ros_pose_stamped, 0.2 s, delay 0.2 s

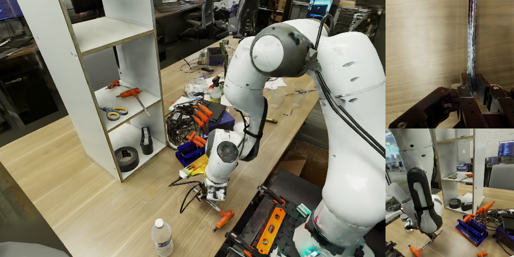R 401 35 38, 23 -1 -97, -10 -99 -1, 10. Camera 99 461 855, 50 -58 -65, -75 -66 0
pose: {position: {x: 0.4005, y: 0.0351, z: 0.0380}, orientation: {x: -0.992, y: 0.051, z: -0.115, w: 0.001}}
gripper: {position: 0.0104}

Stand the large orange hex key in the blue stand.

pose: {position: {x: 0.4071, y: 0.0065, z: 0.0520}, orientation: {x: -0.963, y: 0.240, z: -0.116, w: -0.029}}
gripper: {position: 0.0004}
